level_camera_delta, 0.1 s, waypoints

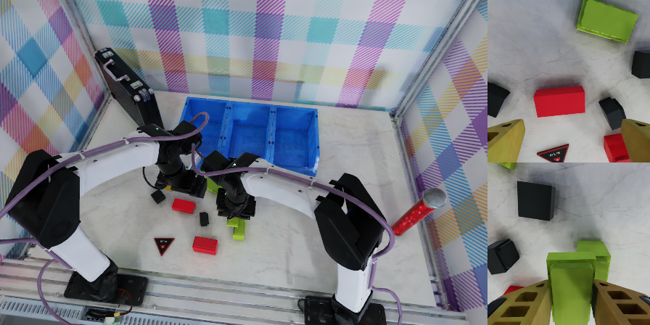R -10 759 347, -7 100 6, 99 8 -10, 31. L -152 745 410, 10 99 4, 96 -9 -27, 80. Camera 833, 2 82 57, 100 -2 0

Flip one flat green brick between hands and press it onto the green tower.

R517510486495501494493 L490506496496495509499
